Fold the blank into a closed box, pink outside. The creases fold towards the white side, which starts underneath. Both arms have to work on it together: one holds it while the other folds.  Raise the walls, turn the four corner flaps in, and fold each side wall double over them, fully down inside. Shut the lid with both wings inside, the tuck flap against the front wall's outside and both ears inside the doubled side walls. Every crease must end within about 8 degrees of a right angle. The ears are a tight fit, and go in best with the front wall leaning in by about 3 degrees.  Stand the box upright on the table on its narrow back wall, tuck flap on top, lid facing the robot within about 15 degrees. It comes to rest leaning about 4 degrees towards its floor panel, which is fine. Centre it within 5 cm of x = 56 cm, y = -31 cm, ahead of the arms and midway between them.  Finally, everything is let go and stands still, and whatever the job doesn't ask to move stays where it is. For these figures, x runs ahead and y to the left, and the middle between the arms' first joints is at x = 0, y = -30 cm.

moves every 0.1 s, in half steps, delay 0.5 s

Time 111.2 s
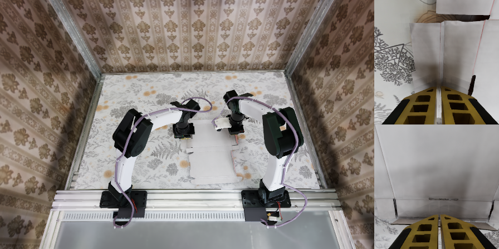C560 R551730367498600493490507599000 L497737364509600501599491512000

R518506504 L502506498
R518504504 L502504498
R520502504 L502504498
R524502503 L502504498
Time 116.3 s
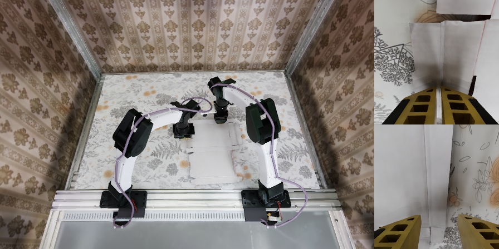C560 R535728387497600497491503600039 L497737364509600501599491512000

R494504499 L500504500
L500504500
L500504500
L500504500
L500504500
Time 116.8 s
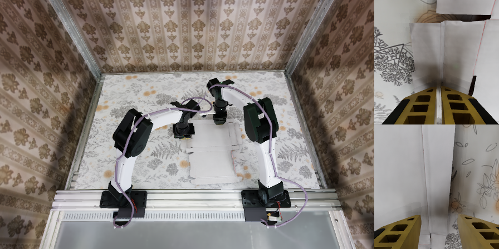C560 R534731387498600494492505600039 L497737364509600501599491512000

L500504500
R500506500498500500500 L500504500
R500512500496500499500 L500504500
R500516500494500499500 L500504500
R501518496492500498500 L500504500
R502518492492500498500 L500504500
R504518491494500499500 L500504500
R504518491 L500504500
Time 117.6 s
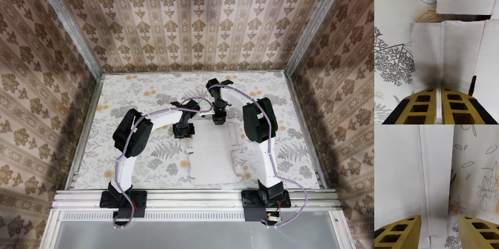C560 R533731388497600495492505600039 L497737364509600501599491512000

R504522493 L500504500
R504520493 L500504500
R504520493 L500504500
R504518493 L500504500
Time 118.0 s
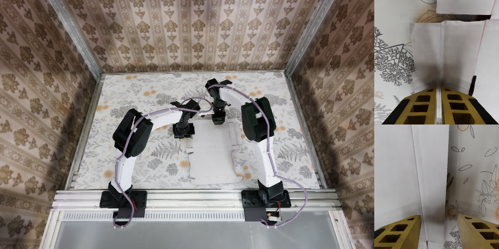C560 R533733388498600494492506599039 L497737364509600501599491512000

R504516493 L500504500
R504516493 L500504500
R504516493 L500504500
R503514495 L500504500
R503510496 L500504500
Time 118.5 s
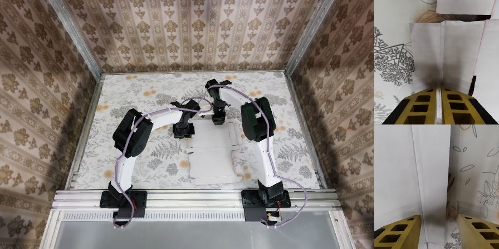C560 R533734388498600493492507599039 L497737364509600501599491512000

R503510496 L500504500
R503510496 L500504500
R501510496 L500504500
R501508496 L500504500
R501508496 L500504500
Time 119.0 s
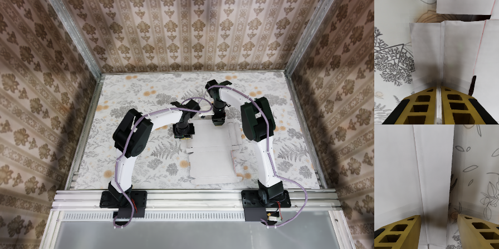C560 R533734388498600492492507599039 L497737364509600501599491512000

R499504496 L500504500
R499502496 L500504500
R499502496 L500504500
R499502496 L500504500
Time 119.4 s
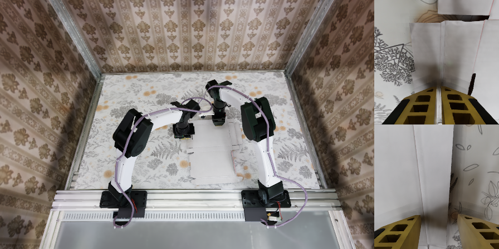C560 R534735388498600493493507599039 L497737364509600501599491512000

R498502498 L500504500
L500504500
L500504500
L500504500
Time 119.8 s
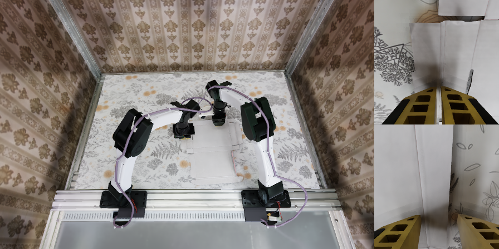C560 R534735388498600492493508599038 L497737364509600501599491512000

L500504500
L500504500
L500504500
R499502494 L500504500
R500502490 L500504500
R500502488498500502491 L500504500
R501502484498500502491 L500504500
R501502484500500500489 L500504500
R501502486502500500494 L500504500
R501502486500500500490
R502504482498500500492 L500504500
R500504480496500499495 L500504500
R500504478 L500504500
R500504478 L500504500
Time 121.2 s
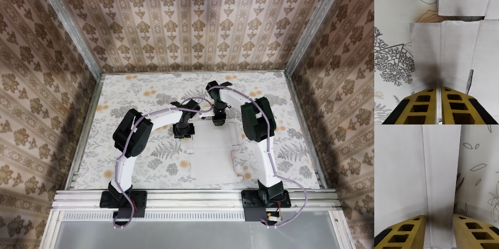C560 R534735387497600492492507599027 L497737364509600501599491512000

R501504476 L500504500
R501504476 L500504500
R502504478 L500504500
R500504478494500499500 L500504500
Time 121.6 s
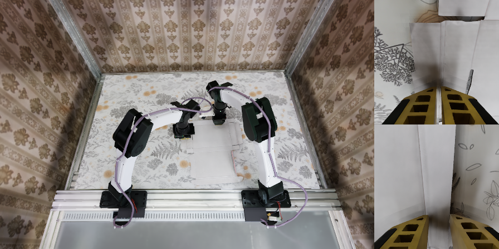C560 R534735387497600494492506600022 L497737364509600501599491512000

R500504478494500499500 L500504500
R502504478494500499500 L500504500
R500504478494500499500 L500504500
R500504478494500499500 L500504500
R500504478494500499500 L500504500
R501504476494500499500 L500504500
R501504486496498499500 L500488500
R501502496498498500500 L500472500
R499502494 L513468498502502488500
R499502494 L527466497503502476500
R499502494 L537462497503502464500
R499502494 L548458495505502454500
R499502494 L562462496505502446500
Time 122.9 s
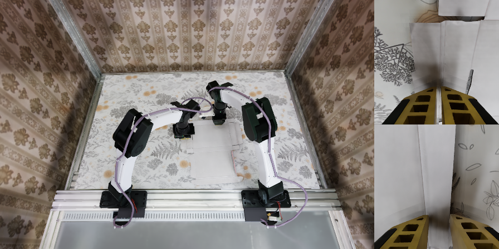C560 R534735387497600495492505600022 L497737364509600501599491512000

R499502494 L569466502505502444500
R499498494494498499514 L575468505506502440500
R499496494492498498514 L576472507506500440500
R502494492490498498509 L565472509506500450500
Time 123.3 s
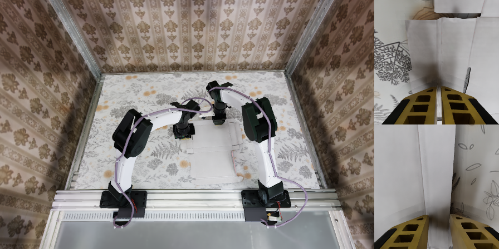C560 R534735387497600495492505600022 L498737363514599501598486512000

R502490488488500498500 L549474510506500462500
R503486486486500497500 L535474509505500475500
R503486484488500498511 L523484509506500483500
R504488482490500498511 L517490508505500487500
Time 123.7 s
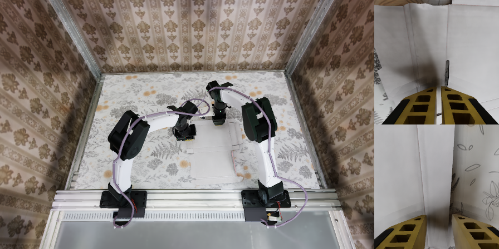C560 R533735388497600494492506600034 L506736362536593502593465512000

R506488481492500498506 L513492509505500487500
R508488481493500496500 L511498508504498489500
R510488482495498497500 L509504508504498491500
R508488479495498497500 L505508505502498492500
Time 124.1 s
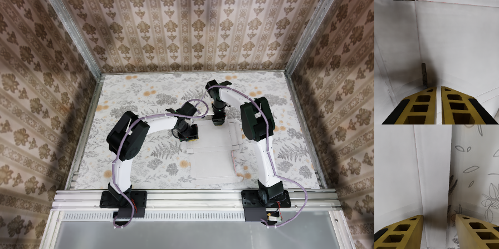C560 R533735388497600491492509599040 L510736362543590502590457511000

R508490479495500497500 L503508505501498494500
R509490477495500497500 L503508505
R509492477495500497500 L501508504
R509494475495498497500 L499508504
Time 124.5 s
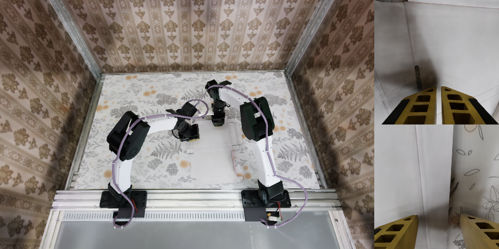C560 R532735388497599490492510599045 L512736363546589503588454510000

R509494475495500497500 L499508504
R509494475493500496500 L499508504
R509494475493500496500 L499508504
R509494475493498496500 L499508504
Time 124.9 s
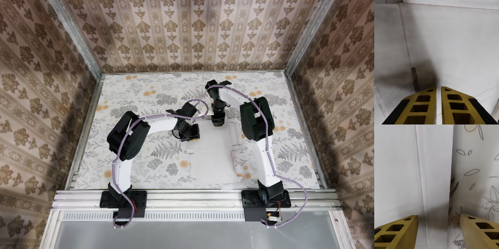C560 R532735388497599490492509599045 L512736363547588503588453510000

R509494475493498496500 L499508504
R509494475493500496500 L499508504
R509494475493500496500 L499508504
R509494475493500496500 L499508504
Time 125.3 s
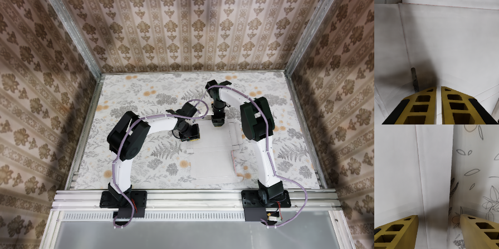C560 R532735388496599491492509599045 L512736363547588503588453510000

R509494475493498496500 L499508504
R509494475493498496500 L499508504
R509494475493500496500 L499508504
R509494477493500496500 L499508504
R509494475493500496500 L499508504
R508486483495500497500 L499508504
R506480491496500497500 L499508504
R504480491 L499508504
R504480491 L499508504
R506480483496498497534 L499508504
R508478473496500497534 L499508504
R505480485503500496518 L499508504
R505484495509500498500 L499508504
R504482491509500498500 L499508504
R505482487507500497500 L499508504
R505482487 L499508504
R505480487 L499508504
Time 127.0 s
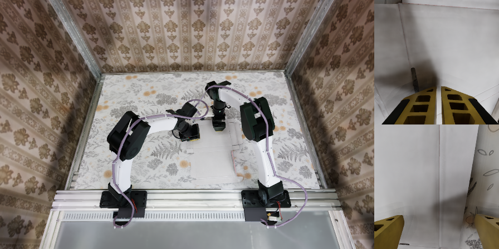C560 R533735383497599486492514599079 L512736363547588503588453510000

R505480487 L499508504
R505480487 L499508504
R505482487 L499508504
R505486487 L499508504
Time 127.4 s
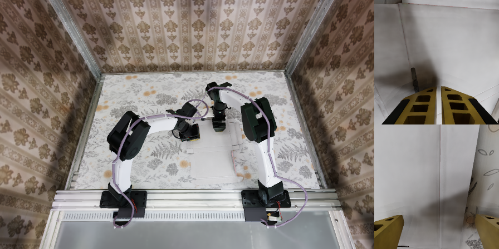C560 R533735383496599488492511599079 L512736363547588503588453510000

R507488487 L499508504
R507492487 L499508504
R505492487 L499508504
R505494487 L499508504
R505494487 L499508504
R507496487 L499508504
R505496487 L499508504
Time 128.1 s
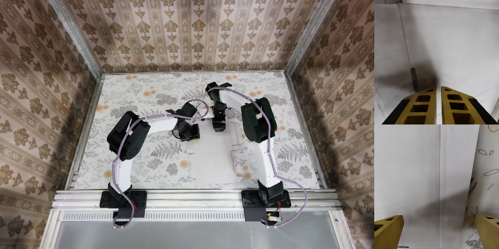C560 R533735383496599489492511599079 L512736363547588503588453510000

R505496487 L499508504
R505496487 L499508504
R507496487 L499508504
R505496487 L499508504
R505496487 L499508504
R505496487 L499508504
R505496487 L499508504
R505496487 L499508504
R505496487 L499508504
R505496487 L499508504
R505496487 L499508504
R505496487 L499508504
R507496487499500496487 L499508504
R505496487499500496487 L499508504
R505496485499500496492 L499508504
R506494479495500495500 L499508504
R508494479495500495500 L499508504
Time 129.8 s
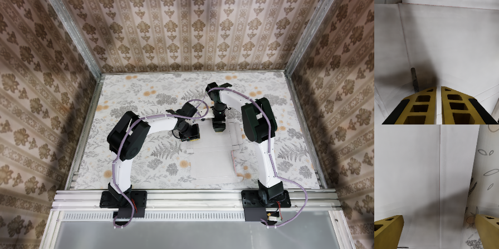C560 R533735384496599490492510599076 L512736363547588503588453510000

R508494479495500497500 L499508504
R506494479495500497487 L499508504
R506494479495500497487 L499508504
R508494481495500495493 L499508504
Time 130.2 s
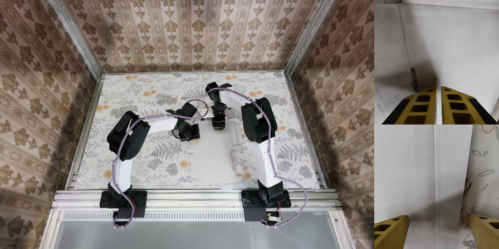C560 R533735385496600492492508599067 L512736363547588503588453510000

R507494485 L499508504
R509494486 L499508504
R507494485 L499508504
R507494485 L499508504
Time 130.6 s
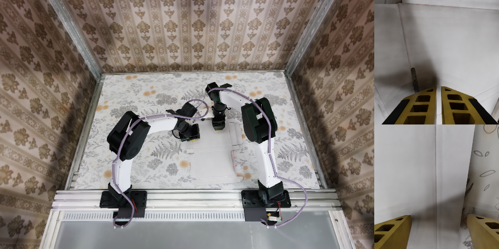C560 R532735384496600491492509599054 L512736363547588503588453510000

R509494486 L499508504
R507494485 L499508504
R509494486 L499508504
R507494485 L499508504
R507494485 L499508504
R509494486 L499508504
R507494485 L499508504
R507494485 L499508504
R507494485 L499508504
R509494486 L499508504
R507494485 L499508504
R507494485 L499508504
R507494485 L499508504
R509494486 L499508504
R509494486 L499508504
R507494485 L499508504
R507494485 L499508504
R507494485496502497486 L499508504
R507494485496502497486 L499508504
R507494485495500497491 L499508504
R508496481493500496500 L497508505
R508496481493500496500 L497508504
R508496481493500496500 L497508504
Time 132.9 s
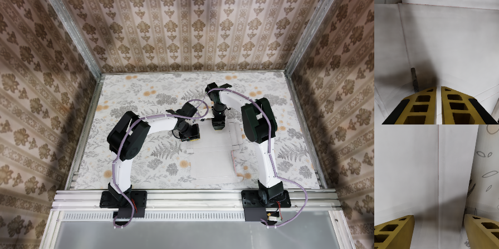C560 R532735384496600491492508599049 L512736363547588503588453510000

R508496479493500496500 L497508504
R508496481493500496500 L497508504
R508494481493500496500 L497508504
R508492481493500496500 L499508504
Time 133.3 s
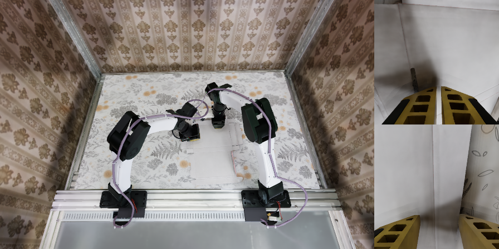C560 R532735385496600493492507599041 L512736363547588503588453510000

R508490481493500496500 L497508504
R508490481493500496500 L497508504
R508488479493500496493 L497508504
R508486481493500496493 L497508504
R506484479492498498500 L497508505
R506482479492498498500 L497508505
R506480479490498498495 L497508505
R506478479490498498495 L497508505
R504476478490498498500 L497508505
R502474482492498500500 L494508507
R498474487 L494508509
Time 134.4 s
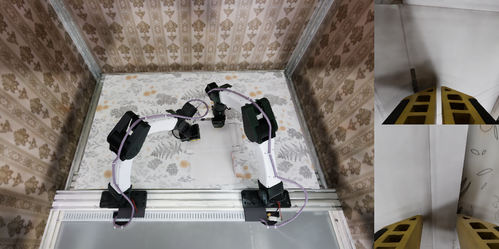C560 R533735385497600493493506600035 L512736363547588503588453510000

R496474491 L494508509
R496474491 L494508509
R495474493 L494506507
R495476493 L494508509
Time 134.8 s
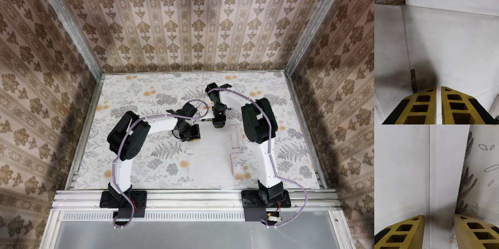C560 R534735383499600491493509599031 L513736362548588501587452510000

R495478495 L494508509
R492482498 L492506509
R492484500 L492506509
R494488501 L492508509
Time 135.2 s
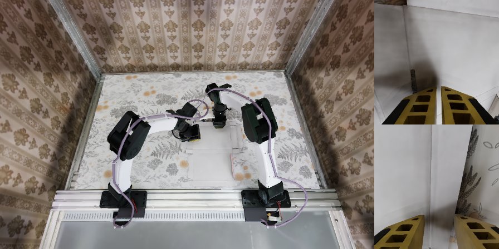C560 R534735383500599490493510599031 L513736362549587501587452510000

R493490503 L492508509
R493492503 L492506509
R495496505 L492506509
R498500510 L492506509
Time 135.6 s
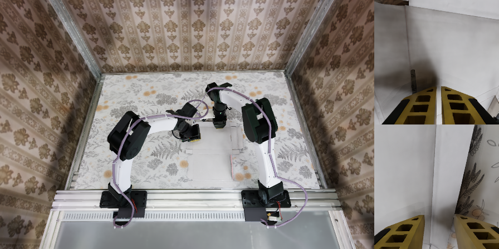C560 R534733382500599488493512599031 L513736362549587501587451510000

R501502516509500498500 L492508509
R504504521511500496500 L492508509
R505504524511502496500 L492506509
R507504524511502496500 L492506509
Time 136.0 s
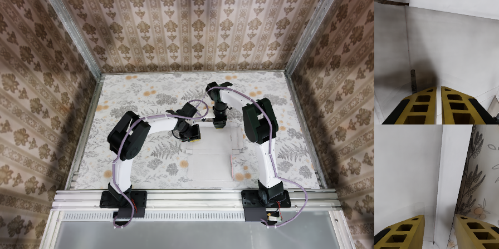C560 R533732380497599485493514599031 L513736362549587501587451510000

R507504524511502496500 L492506509
R506504520513506497500 L493508507
R503504513515508499500 L495508505
R499502506515512499500 L495510505
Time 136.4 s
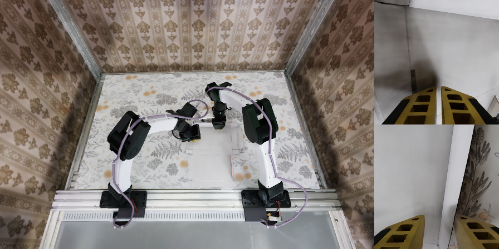C560 R532732379496599484492516598031 L513736362549587501587451510000

R495494505516516501500 L495510503
R488490508518518502500 L495510503
R489492506516520503500 L495510503
R490494508512516502500 L495510503
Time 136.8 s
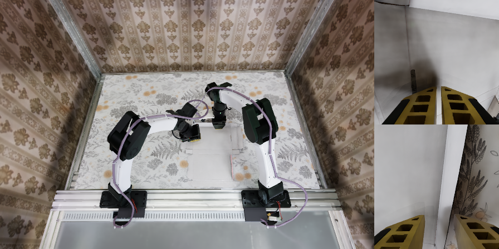C560 R533733379498599486492513599031 L513736362549587501587451510000

R492494511510512502500 L495510503
R494494511508508502500 L495510503
R496494509506508501500 L495510503
R498492510506508501500 L495510503
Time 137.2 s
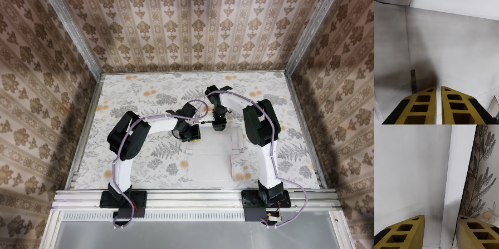C560 R533734378498600492497508600031 L513736362549587501586451510000

R498492508506506501500 L495510503
R499494506 L495510503
R499496504 L495510503
L495510503
